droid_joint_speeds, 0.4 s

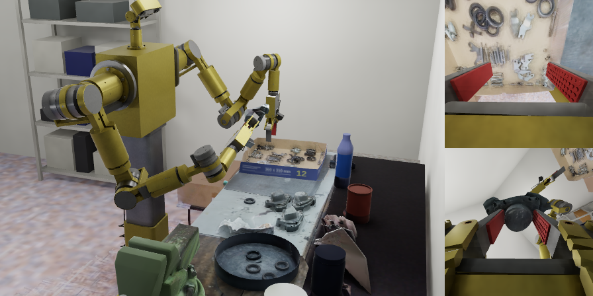R joints -78 103 -108 100 86 -69 -117, 429 40 329, 2 97 22, -65 18 -74, 48. L joints -122 -83 108 -116 -26 143 -34, 405 439 132, -1 0 -100, 2 -100 0, 83. Camera 947 -1674 879, -32 88 -34, 94 34 0

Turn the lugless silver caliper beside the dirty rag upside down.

[-0.02, 0.00, 0.03, 0.00, 0.05, 0.03, 0.00, 0.95, 0.00, 0.00, 0.00, 0.00, 0.00, 0.00, 0.00, 0.00]
